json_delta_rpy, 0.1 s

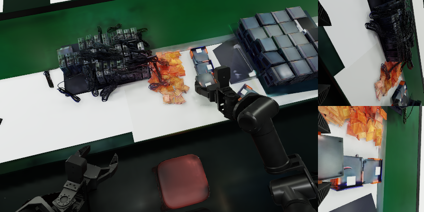R 637 -261 58, 80 4 -60, 5 -100 1, 79. L 426 205 122, 71 -43 -56, -51 -86 0, 94. Camera 235 50 885, 37 -9 -92, -24 -97 0

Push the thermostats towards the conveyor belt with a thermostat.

{"right": {"position": {"x": -0.6, "y": -7.7, "z": -1.4}, "rotation": {"roll": 0.0, "pitch": 0.0, "yaw": -0.7}, "grip": 0.65}}
